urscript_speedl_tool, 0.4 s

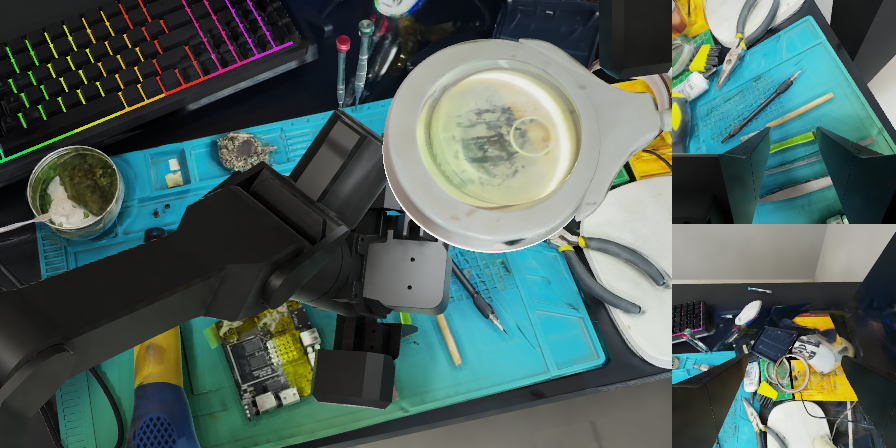R 257 545 460, -12 66 75, 99 0 16, 86. L 63 748 312, 55 82 14, -12 25 -96, 41. Camera 792, 0 89 45, 100 -1 0

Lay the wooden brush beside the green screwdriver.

speedl(in_tool([0.000, 0.000, 0.000, 0.00, 0.00, 0.00]), a=5) # right
rq_move(0) # right
speedl(in_tool([-0.001, 0.004, -0.005, 0.01, -0.01, -0.01]), a=5) # left
rq_move(135) # left
